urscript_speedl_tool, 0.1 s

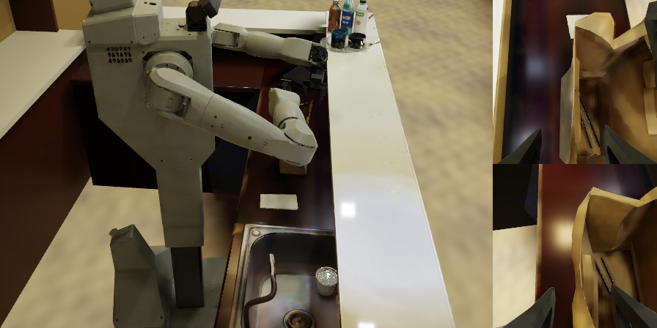R 147 1048 1930, 7 70 71, 98 9 -19, 46. L 274 1037 1963, -18 76 -62, -98 -9 18, 50. Base. Head -6 57. Camera 1495, 0 56 83, 100 0 0

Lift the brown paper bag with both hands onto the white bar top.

speedl(in_tool([-0.063, 0.017, 0.038, -0.02, -0.09, -0.01]), a=5) # right
rq_move(123) # right
speedl(in_tool([-0.013, -0.008, 0.013, 0.03, 0.00, 0.03]), a=5) # left
rq_move(115) # left
set_base([0.000, 0.000, 0.00])
set_head([0.00, 0.00])
